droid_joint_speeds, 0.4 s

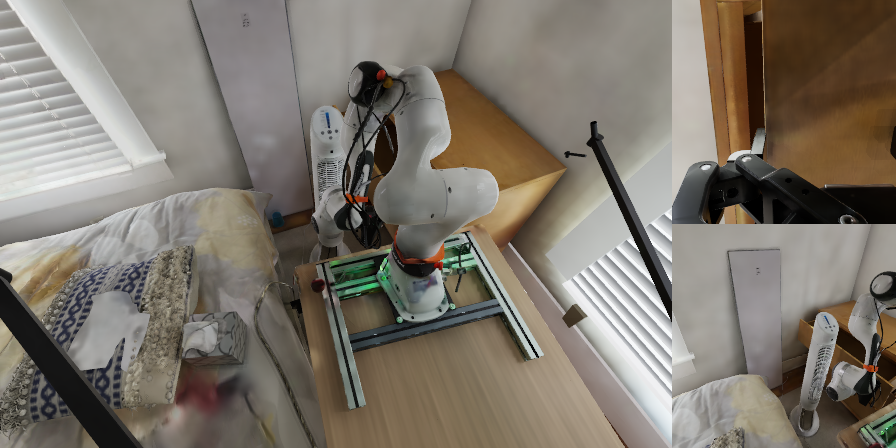R joints -7 68 24 -129 -94 80 103, 308 -105 5, 14 -96 -24, -4 23 -97, 89. Camera -357 301 958, 56 -14 -81, -24 -97 0

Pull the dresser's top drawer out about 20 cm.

[-0.13, -0.45, 0.18, -0.38, 0.14, -0.02, -0.08, 0.16]
